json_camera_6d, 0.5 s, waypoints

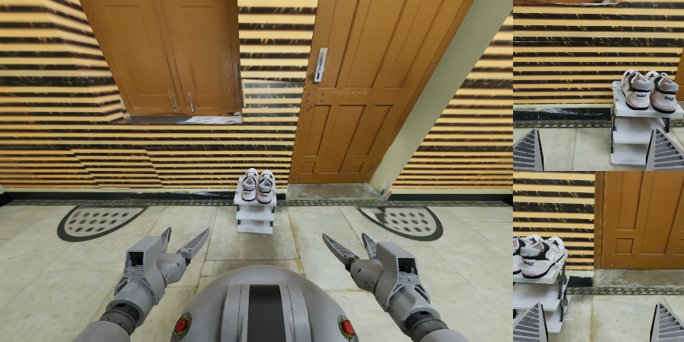R 291 218 490, 2 -19 98, 100 -1 -3, 119. L -226 200 491, 2 -22 98, 100 1 -2, 119. Base. Camera 984, 0 -84 -55
{"right": {"position": [0.291, 0.218, 0.490], "rotation": [-0.015, -0.982, -0.190, 1.000, -0.011, -0.026], "gripper": 0.119}, "left": {"position": [-0.226, 0.200, 0.491], "rotation": [0.001, -0.976, -0.218, 1.000, 0.006, -0.022], "gripper": 0.119}, "base": [0.000, 0.000, 0.000]}

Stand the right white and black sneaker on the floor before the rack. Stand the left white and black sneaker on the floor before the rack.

{"right": {"position": [0.291, 0.218, 0.490], "rotation": [-0.015, -0.982, -0.190, 1.000, -0.011, -0.026], "gripper": 0.119}, "left": {"position": [-0.226, 0.200, 0.491], "rotation": [0.001, -0.976, -0.217, 1.000, 0.006, -0.022], "gripper": 0.119}, "base": [0.021, 0.014, 0.000]}
